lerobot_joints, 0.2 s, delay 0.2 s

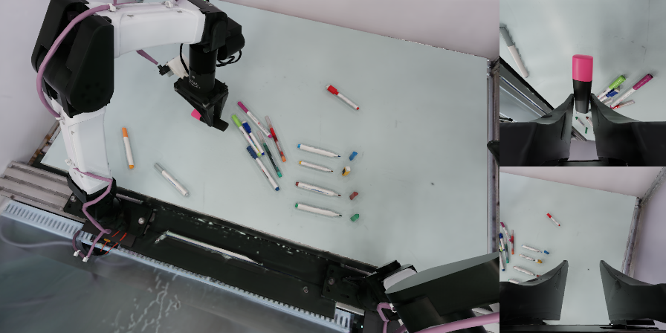R joints -48 69 59 -37 -61 -40, 285 -426 252, 87 32 -36, 33 -94 -5, 56. L joints -25 114 87 -76 -3 -96, 281 148 79, -19 13 -97, 92 -31 -22, 26. Camera -80 -67 712, 38 12 -92, 30 -96 0
{"right_j1.pos": -48.4, "right_j2.pos": 68.9, "right_j3.pos": 59.3, "right_j4.pos": -37.1, "right_j5.pos": -60.6, "right_j6.pos": -39.5, "right_grip.pos": 63, "left_j1.pos": -24.5, "left_j2.pos": 114.5, "left_j3.pos": 86.6, "left_j4.pos": -75.8, "left_j5.pos": -2.7, "left_j6.pos": -95.8, "left_grip.pos": 30}

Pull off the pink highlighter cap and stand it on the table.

{"right_j1.pos": -48.4, "right_j2.pos": 68.9, "right_j3.pos": 59.3, "right_j4.pos": -37.1, "right_j5.pos": -60.6, "right_j6.pos": -39.5, "right_grip.pos": 64, "left_j1.pos": -26.4, "left_j2.pos": 112.1, "left_j3.pos": 91.1, "left_j4.pos": -65.9, "left_j5.pos": 11.1, "left_j6.pos": -61.0, "left_grip.pos": 0}
